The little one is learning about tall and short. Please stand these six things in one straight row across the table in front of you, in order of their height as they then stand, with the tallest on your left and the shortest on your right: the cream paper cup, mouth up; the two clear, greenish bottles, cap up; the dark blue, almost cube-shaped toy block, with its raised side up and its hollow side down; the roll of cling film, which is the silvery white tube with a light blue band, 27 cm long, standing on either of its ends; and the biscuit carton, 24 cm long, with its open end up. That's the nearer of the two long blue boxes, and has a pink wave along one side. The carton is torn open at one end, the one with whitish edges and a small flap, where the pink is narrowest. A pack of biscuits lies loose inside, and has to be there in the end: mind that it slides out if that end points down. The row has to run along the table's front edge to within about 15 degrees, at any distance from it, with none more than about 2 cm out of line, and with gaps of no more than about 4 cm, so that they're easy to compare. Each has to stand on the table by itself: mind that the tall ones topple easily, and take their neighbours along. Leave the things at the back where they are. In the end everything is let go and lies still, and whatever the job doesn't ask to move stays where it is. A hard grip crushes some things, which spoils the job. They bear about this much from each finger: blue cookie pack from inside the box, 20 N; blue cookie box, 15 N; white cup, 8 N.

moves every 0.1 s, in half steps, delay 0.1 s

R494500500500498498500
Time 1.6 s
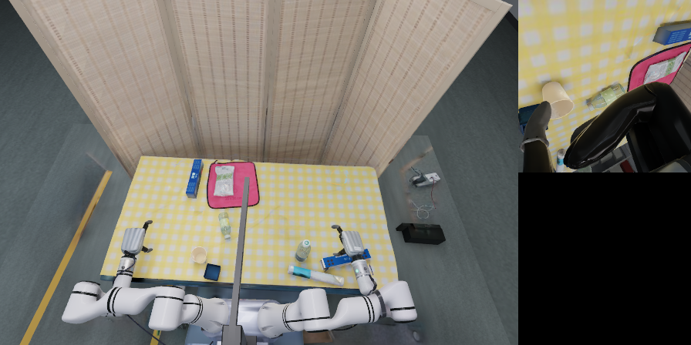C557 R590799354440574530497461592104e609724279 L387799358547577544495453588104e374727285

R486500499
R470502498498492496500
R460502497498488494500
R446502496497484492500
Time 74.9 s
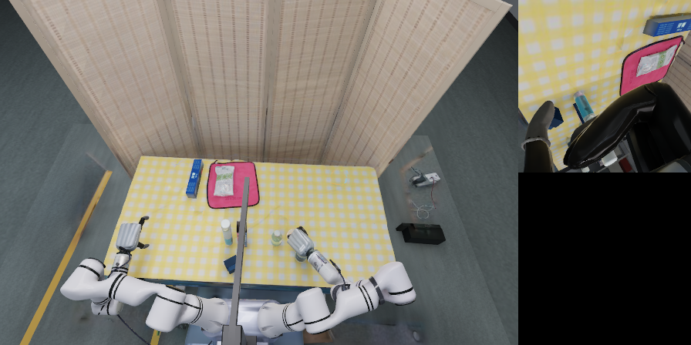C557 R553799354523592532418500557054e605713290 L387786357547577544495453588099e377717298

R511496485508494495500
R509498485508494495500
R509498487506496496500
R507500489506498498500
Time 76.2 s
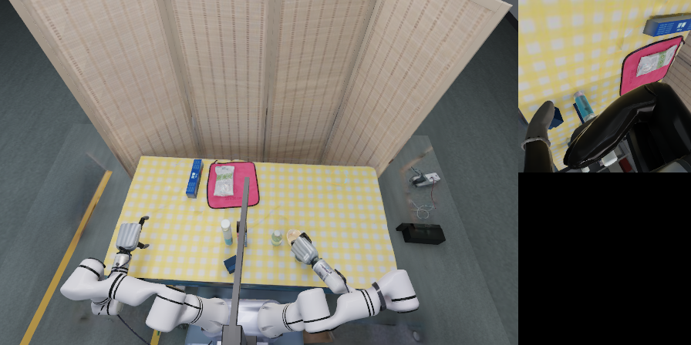C557 R557799349526587543414501551054e607715285 L387786357547577544495453588099e377717298

R508538519500498502500
R508538521500496502492
R508534521502496500492
R505524518502498500493
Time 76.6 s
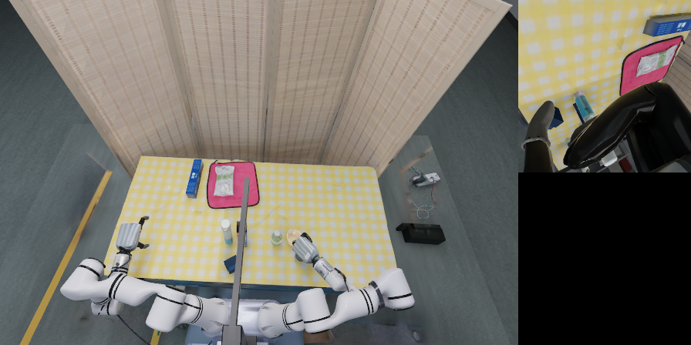C557 R559807352525587542414500550047e607721288 L387786357547577544495453588099e377717298

R499516510
R496504506500500500467
R496500504500500500468
R496498504502500500481
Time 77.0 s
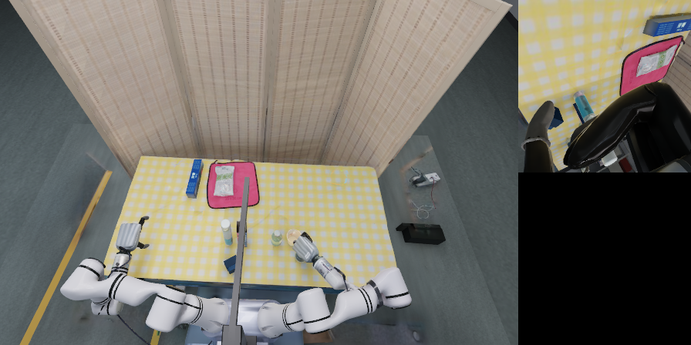C557 R560810354525587542414501550031e607724289 L387786357547577544495453588099e377717298

R498496502502500500481
R498496502500500502481
R498492502
R496486502
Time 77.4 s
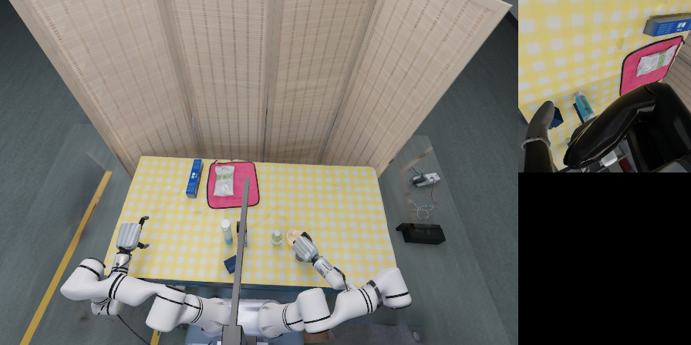C557 R560810354525587542414501551031e607724289 L387786357547577544495453588099e377717298

R486480497502494500490
R480478496502492500490
R467480487502486500490
R456482479500482500490
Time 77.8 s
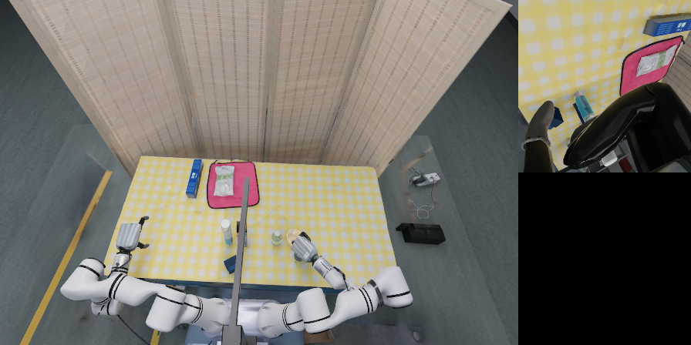C557 R557807353524587544412500547031e607721289 L387786357547577544495453588099e377717298

R444488474500476500490
R438492473500474500490
R434496477500474502490
R433494483500472502490
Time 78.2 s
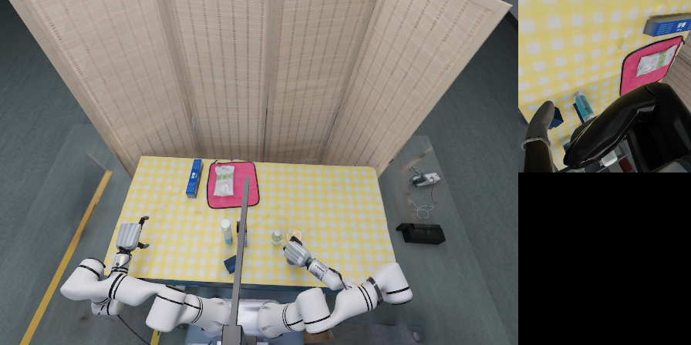C557 R546805348516587547405501532031e606719292 L387786357547577544495453588099e377717298

R431494495500468500490
R432494503502468500490
R433494513502466500490
R431494519500464502490
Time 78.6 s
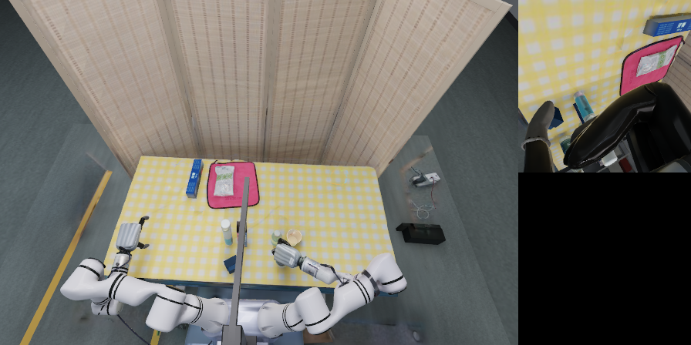C557 R533804347506587549401500511031e603719300 L387786357547577544495453588099e377717298

R436494529504464500490
R438494531504466500490
R443492541502468500490
R447492546504470502490
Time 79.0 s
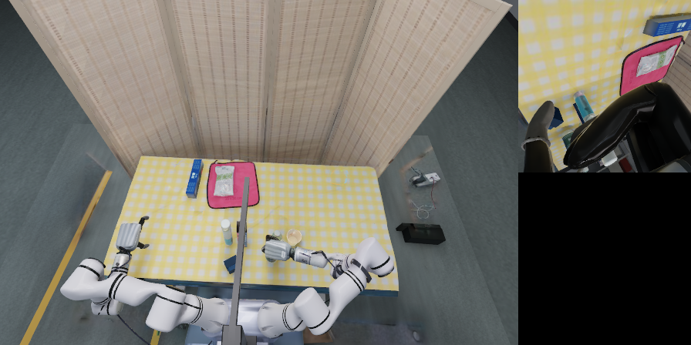C557 R520804352494588548401500487031e595718313 L387786357547577544495453588099e377717298

R456492554504472502490
R462496549502474500490
R475494538504482500490
R480500528502486502490
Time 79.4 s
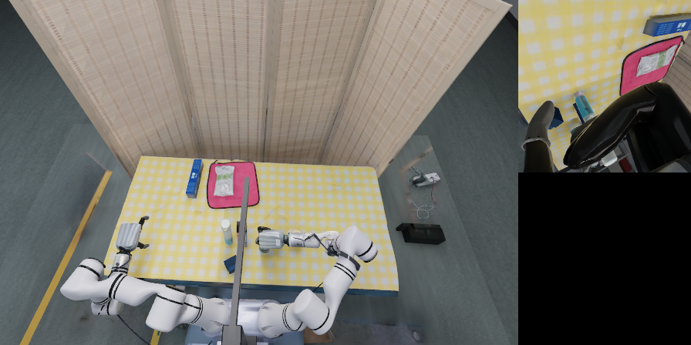C557 R513803362485587547405500470031e585719323 L387786357547577544495453588099e377717298

R482508523500488500490
R482508523502488500490
R485502515502492502490
R489504511500494502490
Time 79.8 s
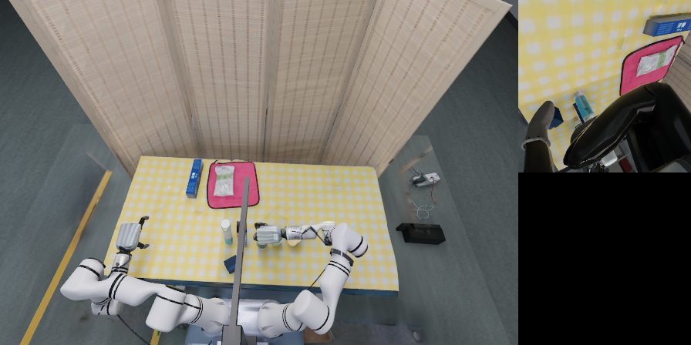C557 R510805367482587546407501462031e580723327 L387786357547577544495453588099e377717298

R490508507
R491508509500494500490
R490508507
R492510507
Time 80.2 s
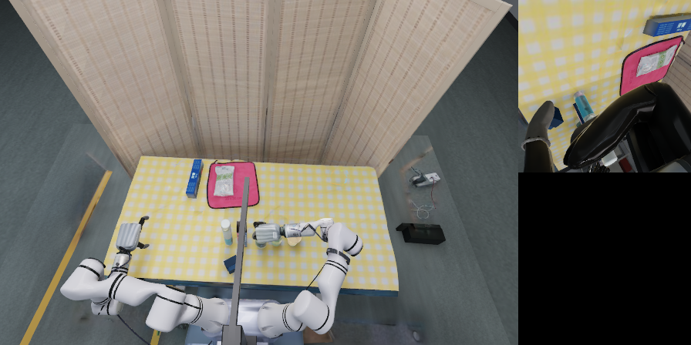C557 R508806369480587545409500459031e578726329 L387786357547577544495453588099e377717298

R496512500
R498508498
hold
hold
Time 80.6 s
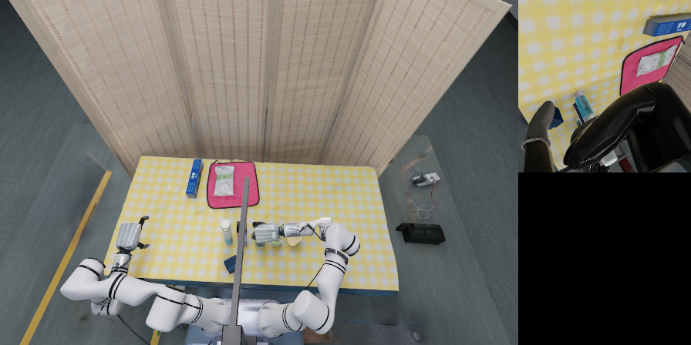C557 R508808370480587545409501459031e577728329 L387786357547577544495453588099e377717298

hold
hold
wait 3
R496506504
R493512509
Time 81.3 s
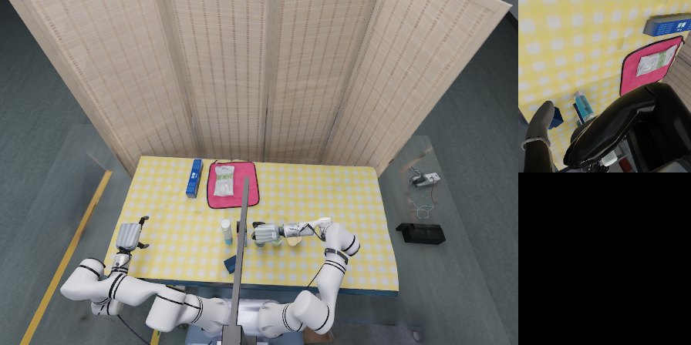C557 R508808370480587545409500459031e577729330 L387786357547577544495453588099e377717298

R494508506500498500525
R496502502500498500525
R498500500500498500515
hold
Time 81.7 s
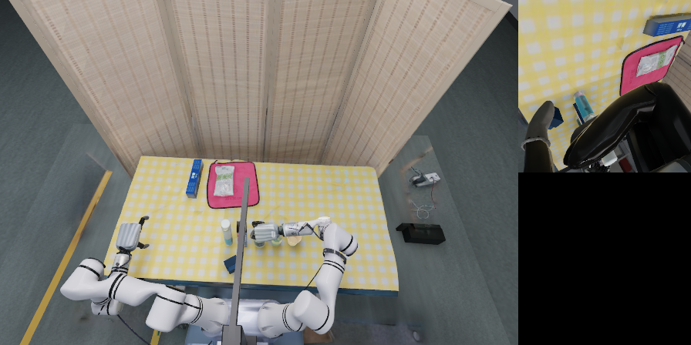C557 R507809371479587545409500458045e576730330 L387786357547577544495453588099e377717298

hold
R500504498
hold
R502496494
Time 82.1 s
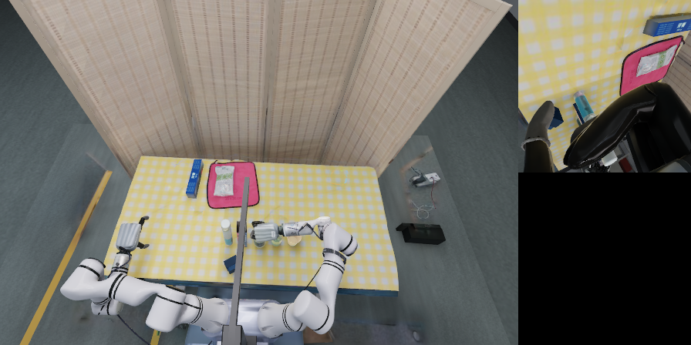C557 R507810371479587545409500458046e576730330 L387786357547577544495453588099e377717298

R501488492
R507474489
R509466487
R506466479502502500505
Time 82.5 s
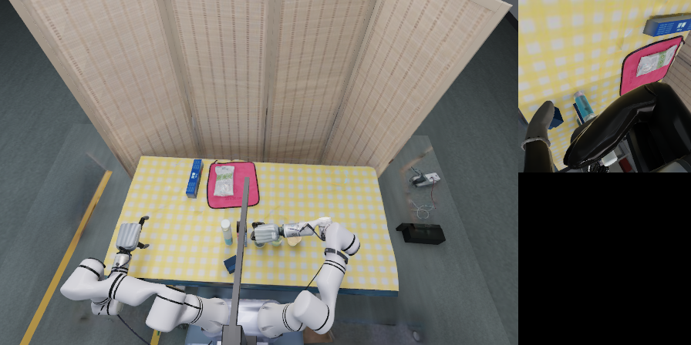C557 R507806369479587544410500457046e577727329 L387786357547577544495453588099e377717298

R502470472502500500505
R491488465500500500508
R483506463500500500507
R475524460498498500511
